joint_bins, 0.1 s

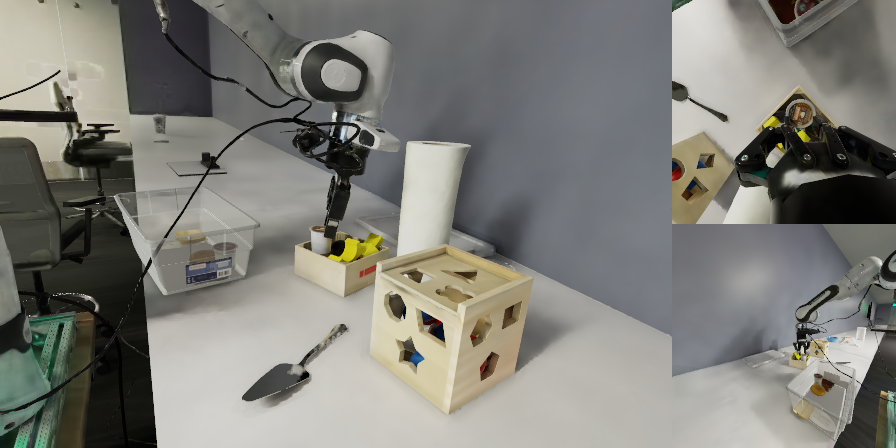R joints 8 10 -3 -116 4 116 26, 535 55 99, -18 6 -98, 39 92 -2, 43. Camera 209 -628 359, 42 85 -31, 90 -43 5

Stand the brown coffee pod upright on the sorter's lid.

127 125 125 129 127 123 124 9
